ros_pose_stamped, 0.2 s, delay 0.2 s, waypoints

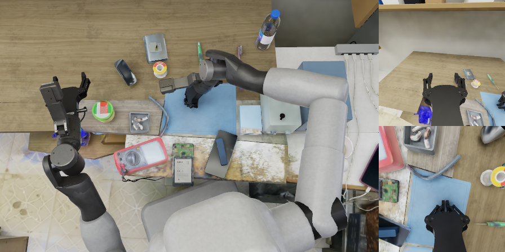R 471 -110 15, 8 32 -94, 98 -19 2, 5. L 571 207 269, 95 -18 -25, -19 -98 -1, 72. Camera 94 22 1142, 25 -9 -96, -35 -93 0
right_pose: {position: {x: 0.4709, y: -0.1101, z: 0.0154}, orientation: {x: -0.760, y: -0.629, z: -0.133, w: 0.099}}
right_gripper: {position: 0.0052}
left_pose: {position: {x: 0.5713, y: 0.2072, z: 0.2688}, orientation: {x: 0.785, y: -0.078, z: 0.612, w: 0.056}}
left_gripper: {position: 0.0724}

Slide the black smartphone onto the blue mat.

right_pose: {position: {x: 0.4006, y: -0.1262, z: 0.0554}, orientation: {x: -0.808, y: -0.517, z: -0.255, w: 0.119}}
right_gripper: {position: 0.0482}
